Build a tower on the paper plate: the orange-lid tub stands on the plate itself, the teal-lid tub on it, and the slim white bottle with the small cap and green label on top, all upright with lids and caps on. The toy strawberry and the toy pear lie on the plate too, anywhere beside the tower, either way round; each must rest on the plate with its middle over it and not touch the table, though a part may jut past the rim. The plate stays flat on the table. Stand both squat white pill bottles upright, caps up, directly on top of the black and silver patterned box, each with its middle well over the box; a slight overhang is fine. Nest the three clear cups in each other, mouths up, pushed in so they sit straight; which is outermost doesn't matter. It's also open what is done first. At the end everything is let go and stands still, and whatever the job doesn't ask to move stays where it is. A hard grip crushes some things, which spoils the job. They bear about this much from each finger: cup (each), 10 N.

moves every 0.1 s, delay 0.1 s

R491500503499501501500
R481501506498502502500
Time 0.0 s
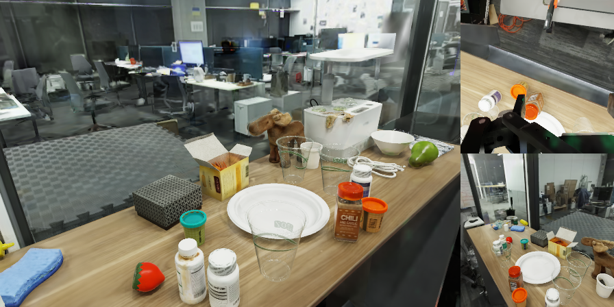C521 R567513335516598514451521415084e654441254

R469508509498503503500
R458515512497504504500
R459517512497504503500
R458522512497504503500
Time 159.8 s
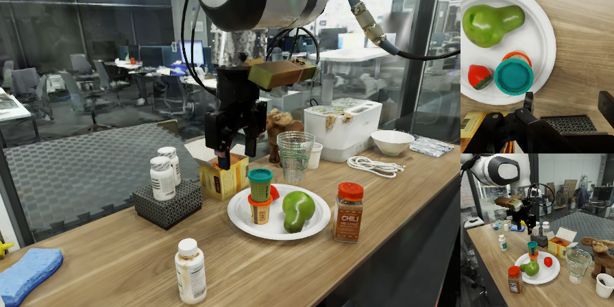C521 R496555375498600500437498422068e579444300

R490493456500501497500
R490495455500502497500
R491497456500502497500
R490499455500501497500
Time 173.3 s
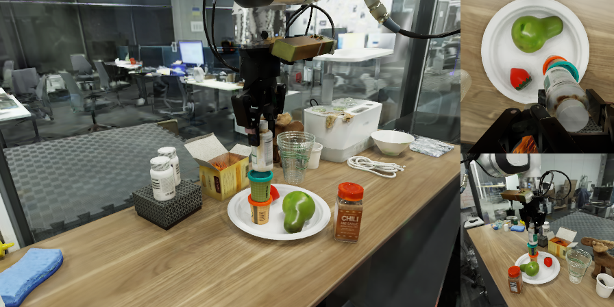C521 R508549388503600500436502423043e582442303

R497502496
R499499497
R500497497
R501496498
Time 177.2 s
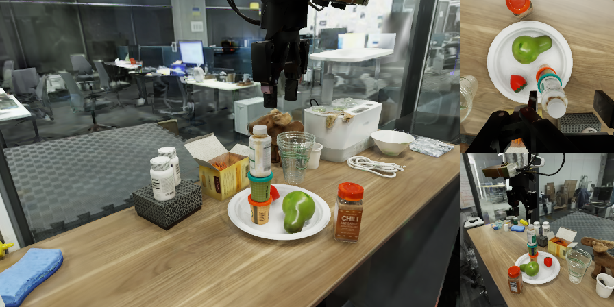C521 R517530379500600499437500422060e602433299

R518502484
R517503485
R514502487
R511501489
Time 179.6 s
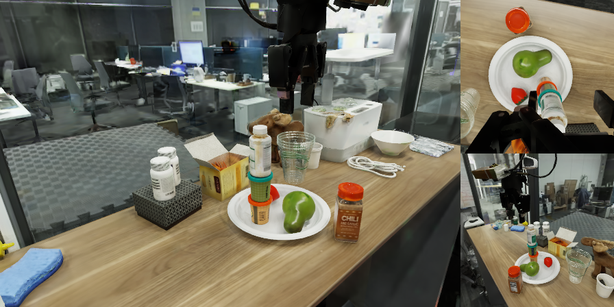C521 R522531374501600500436500423060e609432298

R499498502
hold
hold
hold
hold
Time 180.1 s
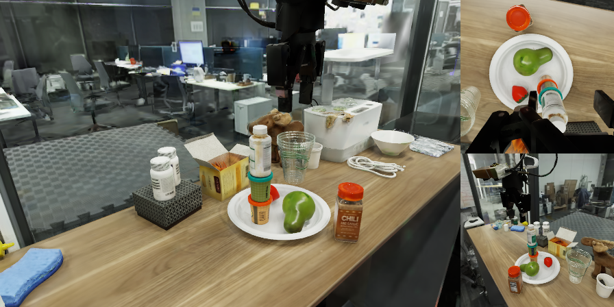C521 R521530375501600500436501423060e609432298

done
